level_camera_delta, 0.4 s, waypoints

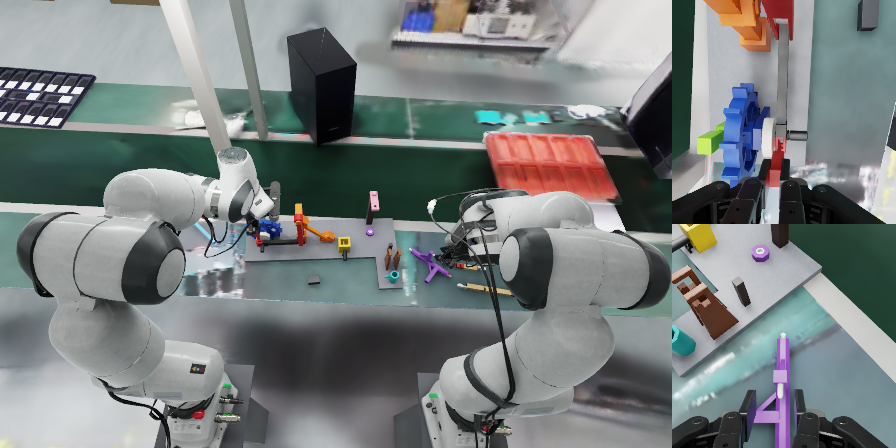R 375 1078 560, -40 86 32, 63 1 77, 36. L -230 1017 612, 1 100 1, 5 1 -100, 12. Camera 1185, 2 85 53, 100 -2 0

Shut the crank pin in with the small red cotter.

R503506501502499497499 L500502498500500500488
